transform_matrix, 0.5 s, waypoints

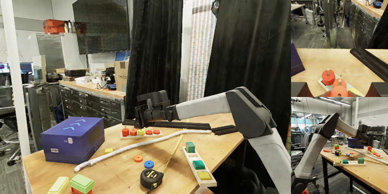R 630 14 75, 95 2 -32, 2 -100 0, 32. Camera 67 476 393, 72 -66 -23, -68 -73 -2
matrix: 0.319 0.023 0.947 0.630 0.004 -1.000 0.023 0.014 0.948 -0.003 -0.319 0.075; gripper: 0.032

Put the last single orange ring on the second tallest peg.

matrix: 0.289 0.022 0.957 0.644 0.010 -1.000 0.020 0.016 0.957 0.004 -0.289 0.085; gripper: 0.020
